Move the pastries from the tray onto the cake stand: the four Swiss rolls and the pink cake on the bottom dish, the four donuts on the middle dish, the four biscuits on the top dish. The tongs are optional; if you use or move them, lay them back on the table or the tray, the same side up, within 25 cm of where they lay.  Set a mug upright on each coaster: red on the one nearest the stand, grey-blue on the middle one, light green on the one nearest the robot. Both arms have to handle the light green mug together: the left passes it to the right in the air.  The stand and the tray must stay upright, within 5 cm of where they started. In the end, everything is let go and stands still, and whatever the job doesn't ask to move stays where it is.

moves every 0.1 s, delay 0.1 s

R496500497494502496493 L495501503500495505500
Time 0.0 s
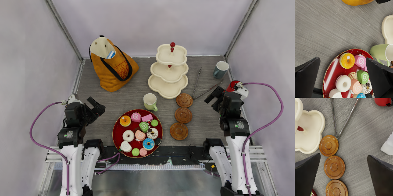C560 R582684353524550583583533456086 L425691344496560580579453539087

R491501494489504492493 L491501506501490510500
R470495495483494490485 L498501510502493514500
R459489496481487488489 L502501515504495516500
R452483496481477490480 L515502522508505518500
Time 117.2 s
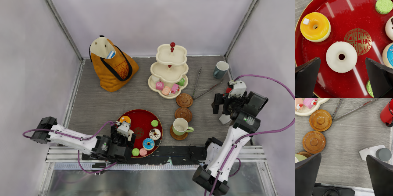C560 R584679346494558581600500508083 L462725323532554578592501461085

L498490506505497498500
L498490505505498498500
L499491504504498499500
L500493503503499499500
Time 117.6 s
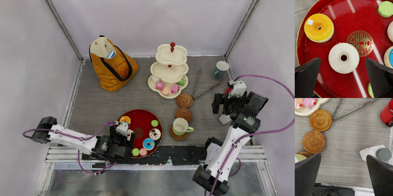C560 R584679346494558581600500508083 L462724324531551580593500463085

L500496502
hold
hold
hold
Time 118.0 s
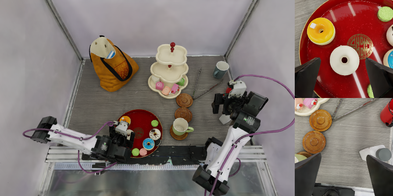C560 R584679346494558581600499508083 L462722324531549581593501464085

hold
L508508501498500498500
L515515503497500496500
L514524503497500496500
L507533503
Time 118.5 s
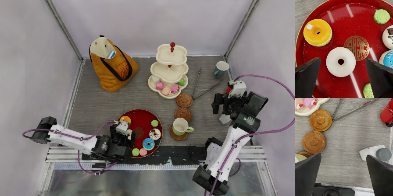C560 R584679346494558581600499508083 L465723325532548582594496465085

L503535499497501501500
L502532498497501501500
L500528498497501502500
L496527498497501502500
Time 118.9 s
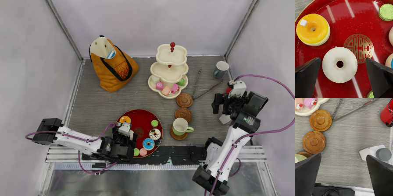C560 R584679346494558581600499508083 L465732326530548582594500465085

L496520498497501502500
L498514498497501500500
L499510498497501500500
L498510498497501501500
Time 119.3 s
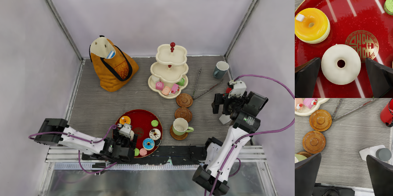C560 R584679346494558581600499508083 L464734326530548582594500465085

L496510499497501502500
L495511499497501502500
L496510499497501502494
L498507498498501502494
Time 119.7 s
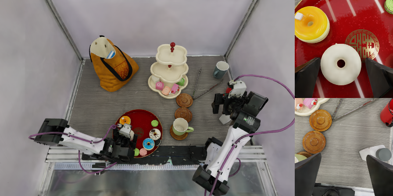C560 R584679346494558581600499508083 L463736326530550582594501465084

L500502498498501500487
L500501499499501500487
L500500500500500500487
L500500500500500500487
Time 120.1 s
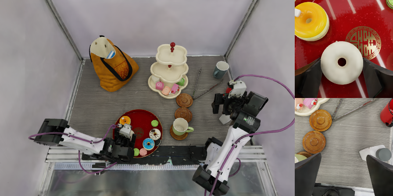C560 R584679346494558581600499508083 L464737325531551580593500464067

L499500501500500500487
L499500501500500500487
L499500500500500500487
L500500500500500500494
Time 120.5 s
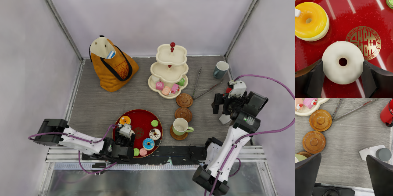C560 R584679346494558581600499508083 L463737325531551580593500464060

L500500500500500500494
L500500500500500501494
L500500500500500501504
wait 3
L497495500501500502500
L494490501501500503500
L493485501501500504500
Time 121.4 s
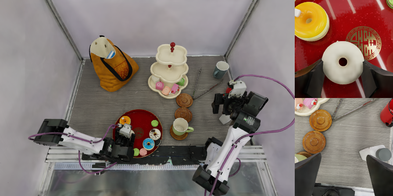C560 R584679346494558581600499508083 L463737326530551580593502464060

L494480501501499504500
L499469500501500503500
L500462500501501503500
L506459502500504501500
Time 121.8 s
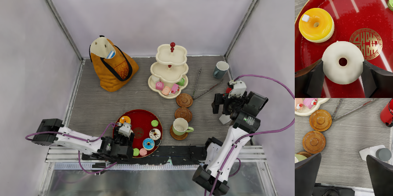C560 R584679346494558581600499508083 L463728326529552580593504464060

L511461505500507500500
L516464515502512501500
L521465523503516500500
L528462533505518496500
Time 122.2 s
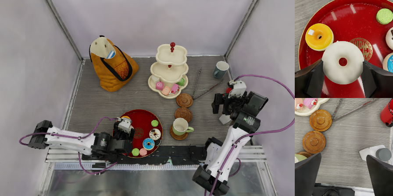C560 R584679346494558581600499508083 L464720330532552579592504460060

L535459539507521493500
L538460543509522492500
L539462544510524492500
L542460548511525491500
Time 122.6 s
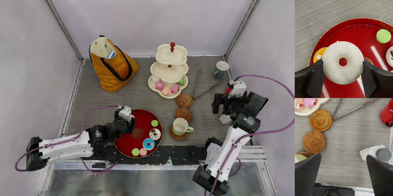C560 R584679346494558581600499508083 L467714344539550577589502454060

L544455551512525489500
L547448560514526487500
L548444565515527486500
L547444572516527486500
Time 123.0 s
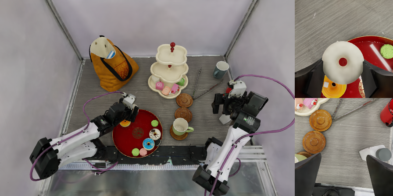C560 R584679346494558581600499508083 L472712361549551571582501443060

L547442575516528486500
L546443577516528486500
L544445577515528486500
L541448575514527487500
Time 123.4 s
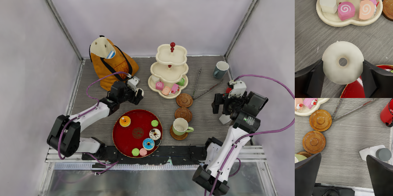C560 R584679346494558581600499508083 L481706387564544563571497429060

L539450573513526488500
L535452566513523489500
L531456558511521490500
L523464543509516492500
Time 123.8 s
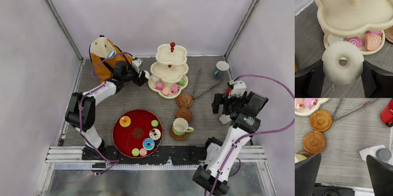C560 R584679346494558581600499508083 L490697412578533554557498418060

L518470533508512494500
L512477515506509496500
L509480505505507496500
L507482499504506497500
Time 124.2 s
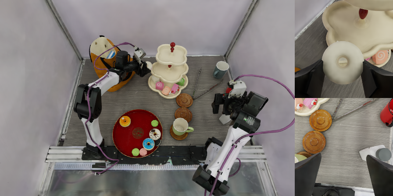C560 R584679346494558581600499508083 L493694420582529550552499415060

L506482499504505497500
L505482500504504497500
L505482500504504497500
L504484501504504497500
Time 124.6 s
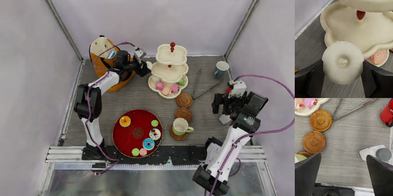C560 R584679346494558581600499508083 L494692420583528548550499414060

L503489500503503498500
L501494500
L501497501
L500497501
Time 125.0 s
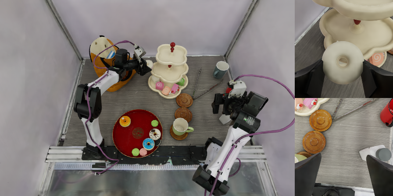C560 R584679346494558581600499508083 L495690420585526546548499412060

L500497502
L500498502
L500498502
L500498501
hold
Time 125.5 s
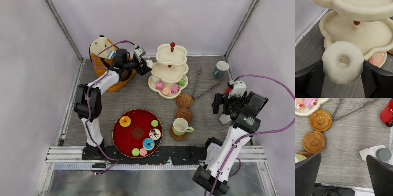C560 R584679346494558581600499508083 L495690420585525546548500412060

hold
hold
L508503506
L516507512499499501500
L524510516
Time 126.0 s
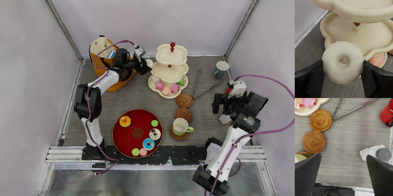C560 R584679346494558581600499508083 L496688422585524546548501412060

L529516517498498502500
L533518512497499501500
L534516510498500501500
L525518507
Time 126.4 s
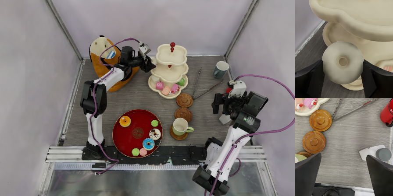C560 R584679346494558581600499508083 L504692428585524546547503412060

L517520505
L510523500497498500500
L507523498497498500500
L507518496497499500500
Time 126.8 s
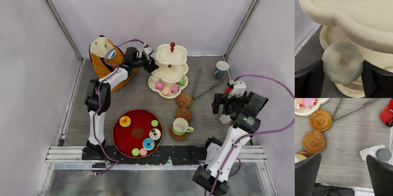C560 R584679346494558581600499508083 L506695430585524547547504412060

L506519494496499500500
L506520493494499501500
L506520492494499501500
L506521492493499501500
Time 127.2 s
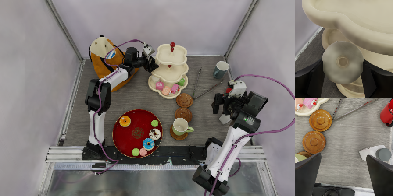C560 R584679346494558581600499508083 L507695430585523547548505412060

L506521492494499501500
L505518493494500501524
L503513495496500501524
L500505499498499500519
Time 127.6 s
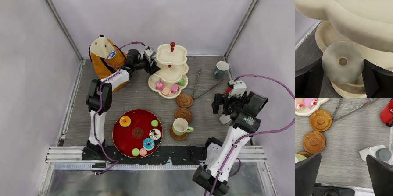C560 R584679346494558581600499508083 L508700428585526546547501412083

L498501500
hold
L499497500
L499497500
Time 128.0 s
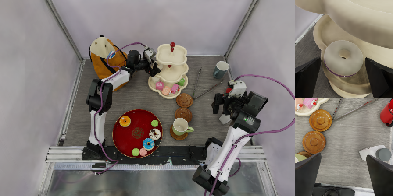C560 R584679346494558581600499508083 L508701428584526547548500412084

L499497500
L499497500
L500496500
L500496500
L500496500
L500496500
L500496500
L500496500
L500496500
L500497500
L500497500
L500497500
L500497500
L500497500
L500497500
L500497500
L500497500
L499497500
R494503501501502500500 L493492495500501500500
R488506502501504500500 L487487491
R477510503501502501500 L480481486499502501500
R472513503501502501500 L477477482
R473513504501503501500 L469473482498501501500
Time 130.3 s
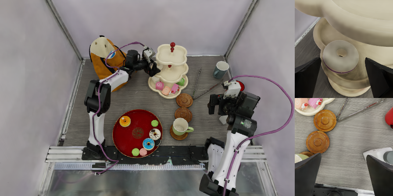C560 R576681346489556582599499514083 L506695425585525546548501412084

R476514506500504501500 L463474481497501502500
R477513507501505502500 L464480481496497503500
R477512508503505502500 L466485481495494504500
R471511509504504502500 L462495469492485506500
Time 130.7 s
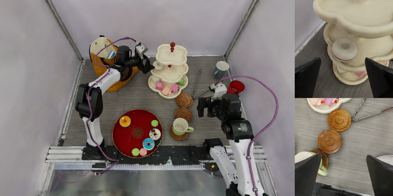C560 R563685346481557580597500523083 L496682421583524550551502414084

R466510510505502503500 L455501460490476507500
R453510512506500504500 L441508447487468509500
R443513513505498504500 L433506442487463509500
R430517512505495505500 L428510442486462508500
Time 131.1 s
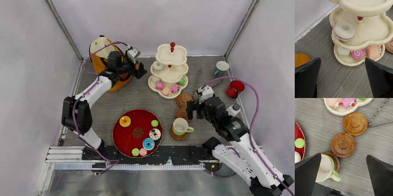C560 R547689346470554578594502535083 L480679405568532567570502428084

R423517511505493505500 L426517443485463508500
R420517510506492506500 L424527446482464508500
R417515509507490507500 L421533447480464508500
R417516508507489507500 L419534447479465507500
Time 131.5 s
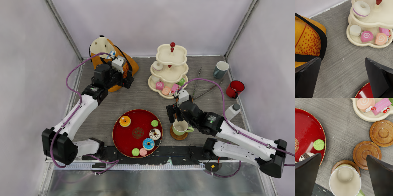C560 R521699347459556572587501549083 L460675386543538582588501453084

R416517507506488507500 L416534446479465506500
R416516506506488507500 L417532446479466504500
R415515504506486506500 L421532445479468503500
R411509503506484507500 L424532445478469502500
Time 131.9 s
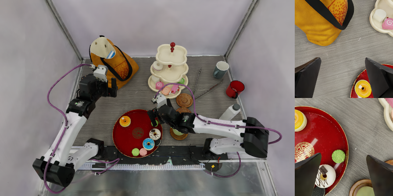C560 R499712347451557566580500560083 L435676371514545588599500484084

R408504502506483508500 L428532446478471501500
R409506501506483507500 L431529448479473499500
R413510499505483505500 L436524451481475498500
R424510498504484504500 L444517457484479497500
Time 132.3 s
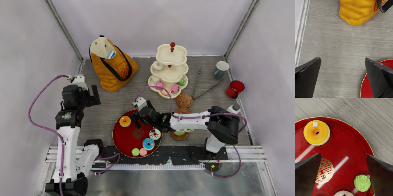C560 R473719348440555558570501572083 L410680356483555582598500521084

R434509498504486503500 L453511463487484497500
R450504498504489503500 L464506473490488497500
R461501498503492503500 L473504481493491497500
R476498497503494502500 L487504492494498497500
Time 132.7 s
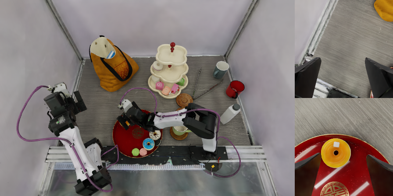C560 R457724349433554552562501578083 L394681345464560571590502544084

R485495497503496502500 L496504498495502496500
R491494497503497501500 L501503501496503497500
R492495497502498501500 L502502501496503497500
R492495497502498501500 L501502501496502497500
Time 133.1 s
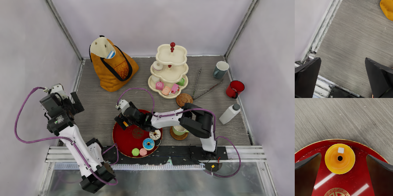C560 R455724349432553551561501579083 L393681344465561571590501544084

R492495497502498501500 L501502501496502497500
R494497497 L501502501497502498500
R497499498 L501503500498501498500
hold
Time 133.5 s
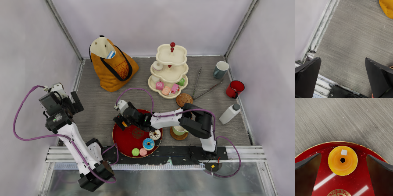C560 R453723348431552551559500581083 L394682345467564569591501542084

hold
hold
hold
hold
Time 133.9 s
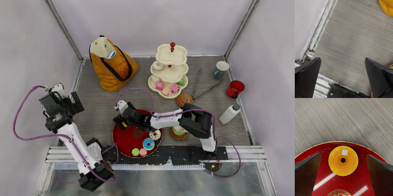C560 R453723348431552551559500581083 L394682344468565569591500542084

R499506500501501502500
R498511499502501504500
R499521498501500503500
R504531497
R507534498
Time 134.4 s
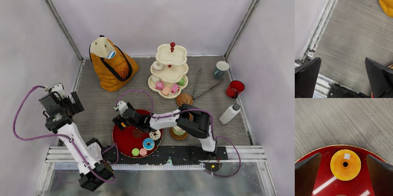C560 R450726348428548551559501581083 L394682344468565569591500542084

R508532498500501498500
R508526498500501498500
R508522498500501497500
R508517498
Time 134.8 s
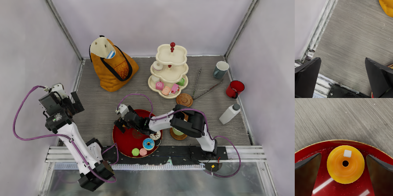C560 R451733348429549551559501581083 L394682344468564569591500542084

R509513499
R509510499
R509509499
R509509499
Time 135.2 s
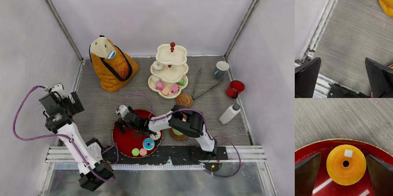C560 R451734348429549551558501581083 L394682344468564569591500542084

R509509499
R509509499499501497494
R506506499500501498494
R503503500500501499487
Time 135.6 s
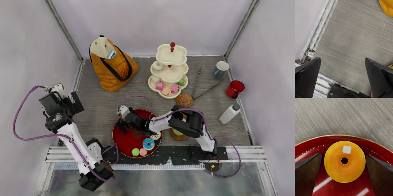C560 R453736347430551551559500581078 L394682344468564569591500542084

R502501500500500500487
R500500500500500500487
R500500500500500500487
R500499500500500500487
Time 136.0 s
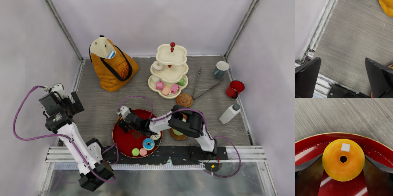C560 R453737347431551551559500581062 L394682344468564569591500542084

R500499500500500500487
R500499500500500500487
R500499500500500500494
R500499500500500500494
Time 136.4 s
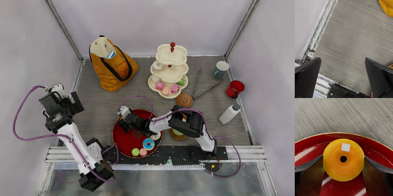C560 R453737347431551551559500581061 L394682344468564569591500542084

R500499500500500500494
R500499500500500500504
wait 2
R502493499499500499500
R504486499499500497500
R505475499499500497500
R504464499
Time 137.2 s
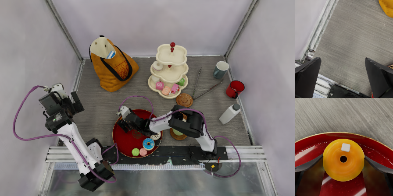C560 R454737347432553551559499581061 L394682345468564569591501542084

R501453501
R497445503501501503500
R508442509502503506500
R520445514503505506500
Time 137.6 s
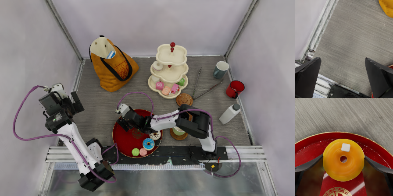C560 R455727347433554551559498581061 L394682345468564569591501542084

R541447522503508506500
R560452529503511505500
R573458534504513504500
R575461535504513504500
